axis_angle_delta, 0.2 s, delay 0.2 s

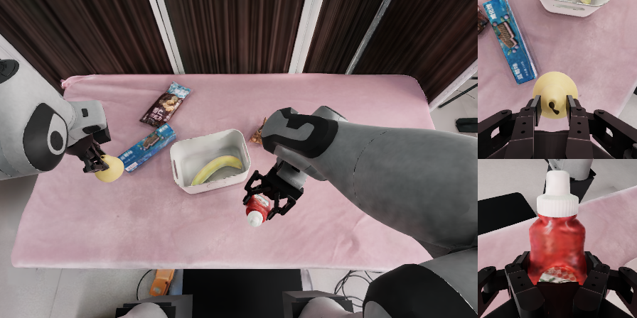R 307 -78 123, -47 54 -70, 55 80 24, 65. L 424 329 235, 0 1 -100, -94 -35 -1, 30. Camera 136 -40 864, 40 1 -92, -3 -100 -3

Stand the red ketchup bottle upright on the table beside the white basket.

right position: 4.1 -1.7 -1.2; rotation: 0.34 0.48 -0.81 41.2; gripper: 2.5
left position: 4.7 -14.0 0.0; rotation: -0.89 0.04 0.45 1.0; gripper: 0.0
